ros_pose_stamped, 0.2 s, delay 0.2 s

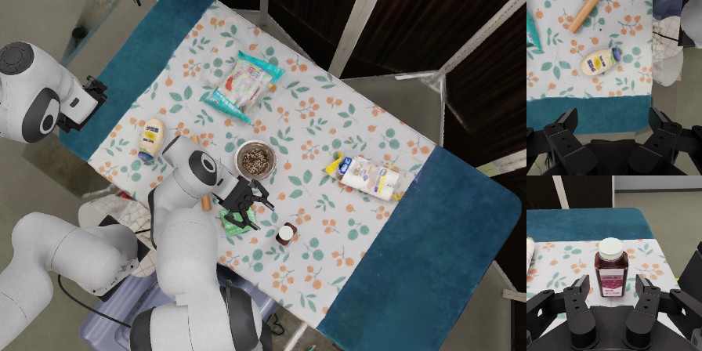R 355 -45 160, 4 -86 -51, -100 -4 -1, 56. L 276 451 315, 1 -2 -100, -100 -2 -1, 85. Camera 309 -86 1367, 11 9 -99, 64 -77 0
right_pose: {position: {x: 0.3555, y: -0.0450, z: 0.1596}, orientation: {x: 0.626, y: -0.602, z: 0.361, w: 0.341}}
right_gripper: {position: 0.0563}
left_pose: {position: {x: 0.2760, y: 0.4515, z: 0.3150}, orientation: {x: 0.715, y: -0.699, z: 0.011, w: 0.003}}
left_gripper: {position: 0.0849}

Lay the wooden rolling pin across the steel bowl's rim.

right_pose: {position: {x: 0.3521, y: 0.0196, z: 0.1638}, orientation: {x: 0.592, y: -0.715, z: 0.272, w: 0.253}}
right_gripper: {position: 0.0560}
left_pose: {position: {x: 0.2749, y: 0.4615, z: 0.3173}, orientation: {x: 0.706, y: -0.708, z: -0.001, w: 0.001}}
